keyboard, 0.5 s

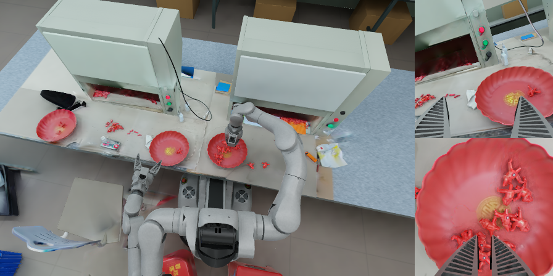R 156 1268 644, 0 100 -1, -97 0 23, 20. L -321 1174 505, 4 38 92, 94 30 -17, 119. Camera 1321, 0 88 48, 100 0 0

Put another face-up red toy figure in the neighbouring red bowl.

R> d5 f6 w1 x1
